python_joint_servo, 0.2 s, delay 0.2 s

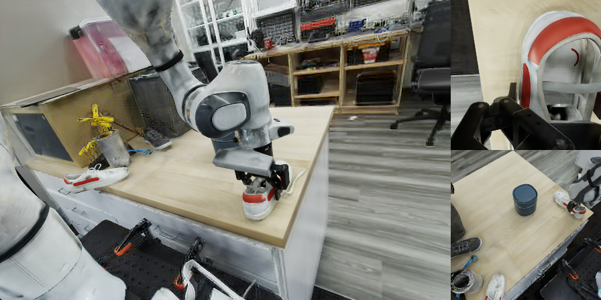R joints -19 16 -7 -146 7 162 -30, 400 -204 25, 0 1 -100, 6 100 1, 77. Camera -21 -418 431, 72 52 -47, 48 -85 -21
arm.servo_j([-0.338, 0.280, -0.119, -2.555, 0.121, 2.829, -0.526])
arm.gripper.move(0.077)

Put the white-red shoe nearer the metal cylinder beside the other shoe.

arm.servo_j([-0.337, 0.275, -0.119, -2.560, 0.119, 2.830, -0.524])
arm.gripper.move(0.087)
